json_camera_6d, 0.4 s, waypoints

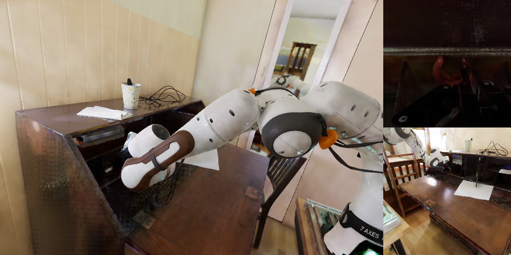R -340 186 768, -70 50 50, -45 23 -86, 9. Camera 505, 17 -93 -33
{"arm": {"position": [-0.340, 0.186, 0.768], "rotation": [0.552, 0.832, -0.060, -0.446, 0.234, -0.864], "gripper": 0.009}}

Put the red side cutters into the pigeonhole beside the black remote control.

{"arm": {"position": [-0.339, 0.188, 0.769], "rotation": [0.557, 0.828, -0.065, -0.445, 0.232, -0.865], "gripper": 0.002}}
